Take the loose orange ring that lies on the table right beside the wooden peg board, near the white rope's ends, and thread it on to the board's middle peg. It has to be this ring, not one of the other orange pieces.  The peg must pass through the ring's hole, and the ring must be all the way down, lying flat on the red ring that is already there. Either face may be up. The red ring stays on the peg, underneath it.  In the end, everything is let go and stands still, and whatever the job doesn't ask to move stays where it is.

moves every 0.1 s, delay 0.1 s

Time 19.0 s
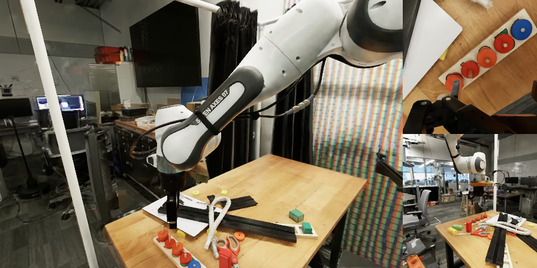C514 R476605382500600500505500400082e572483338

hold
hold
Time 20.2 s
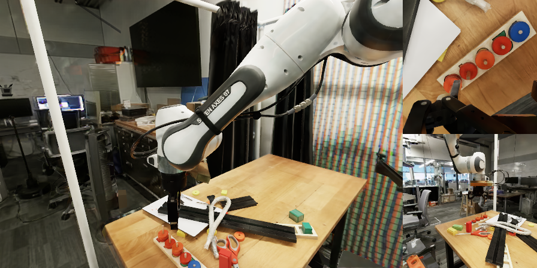C514 R477605381500600500506500400082e572482337

hold
hold
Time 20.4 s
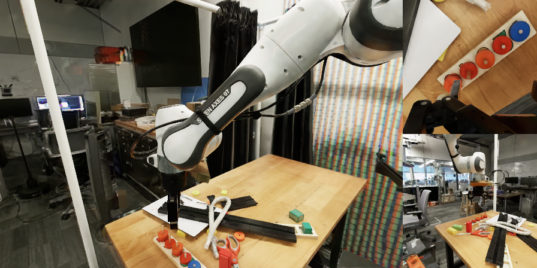C514 R477605382500600500506500400082e572482337

done
